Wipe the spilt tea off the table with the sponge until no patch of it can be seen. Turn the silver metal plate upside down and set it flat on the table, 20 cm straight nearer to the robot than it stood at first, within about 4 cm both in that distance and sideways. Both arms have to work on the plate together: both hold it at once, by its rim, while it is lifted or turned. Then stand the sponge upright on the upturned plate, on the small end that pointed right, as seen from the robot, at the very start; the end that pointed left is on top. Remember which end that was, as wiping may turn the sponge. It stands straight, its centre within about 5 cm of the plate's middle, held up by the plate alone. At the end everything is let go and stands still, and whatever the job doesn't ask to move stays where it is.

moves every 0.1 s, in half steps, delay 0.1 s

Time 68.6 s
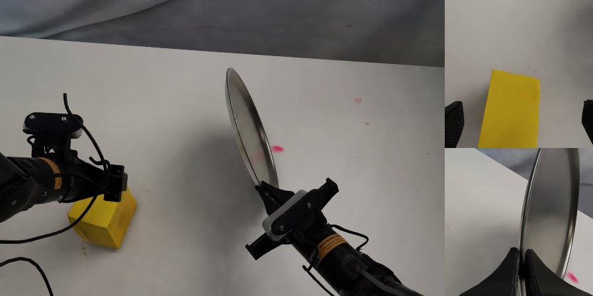C558 R515639324451533581583487555004 L445641321514587547598496479095

R511456513468526564496 L491526485502518506500
R511462513468524566496 L502504500504504498500
R513466513468526568496 L504498504
R513474513468524570496 L504500502
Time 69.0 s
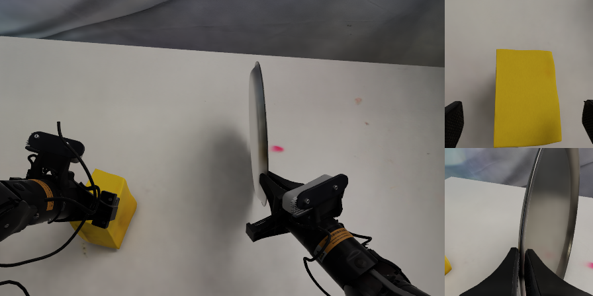C558 R517634326452530582587525542004 L443644318514587547596500471095

R513478513468524570496 L504500502
R513484515468524572496
R513488515470522570496
R513494515470522568496
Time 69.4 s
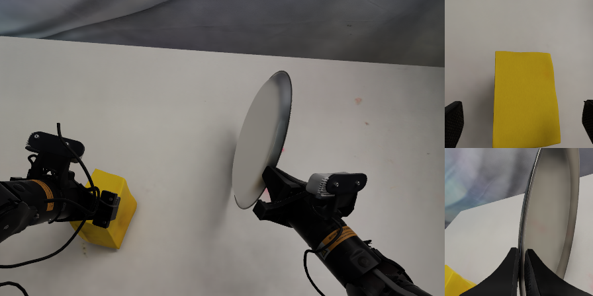C558 R519633327452526584575562523004 L443644319515587548596500471095

R513504513468520564496
R513512511466520560496
R515514511466518558496
R513514511467518556496
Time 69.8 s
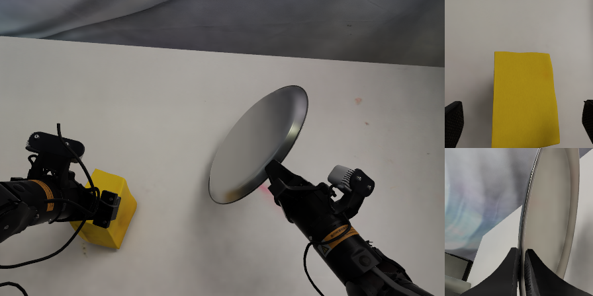C558 R521634328453524585551586504004 L444644319515587548596499471095

R513514511469518554496
R509512509473514548496
R511512509475514546496
R511510509476514540496
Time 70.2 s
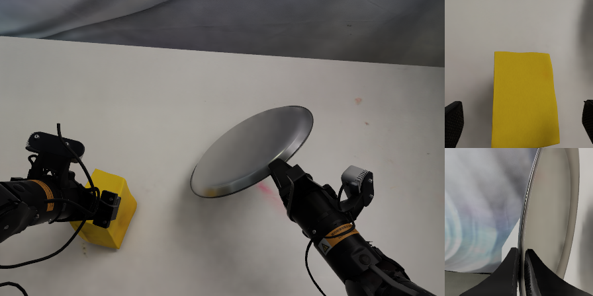C558 R522636329454523586526596488004 L444644319515587548596499471095

R508510507480512535496
R508508505485508523496
R506508506491506513496
R504508504494504506496
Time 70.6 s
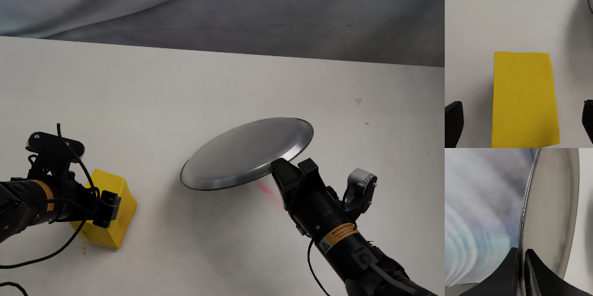C558 R522637329455523586512597480004 L444644319515587548596499471095

R504506504
R502506504
R502506502
R502506502
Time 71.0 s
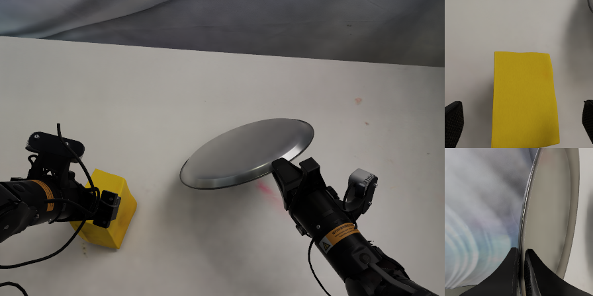C558 R522637329455524586511597479004 L444644319515587548596499471095

R502504502
hold
hold
hold
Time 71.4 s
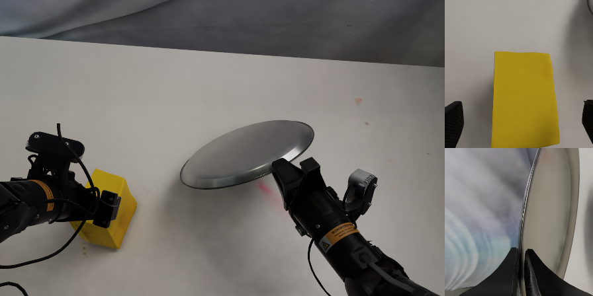C558 R522638330455524586510597478004 L444644319515587548596499471095

hold
R505516490494500496496 L500522500500498500500
R511532479488500495496 L500546498500494500500
R516544469483500491496 L500556500
R520548465481500491496 L500558504
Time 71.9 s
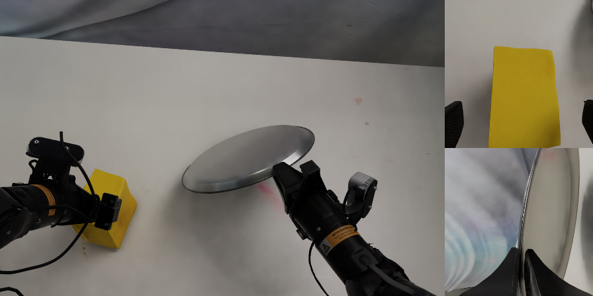C558 R524641327456529585512596474004 L443649318515587548597497475095

R520548465486500493514 L502554508500502504495
R520562461483500491500 L504554508500504504495
R519572459483500489510 L504554508500504504495
R518564461485498491500 L504554508
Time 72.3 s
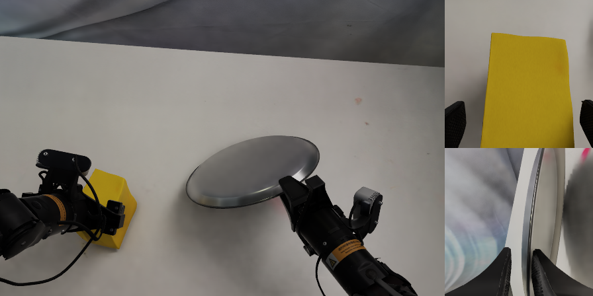C558 R527648322457534584514594469017 L443657319514587548597497476090

R514560467487498491513 L502538506500504502485
R512562467485498491513 L502522504500504502486
R508566471483498489521 L502510502500504504480
R508566473483498489514 L500508500500502504487
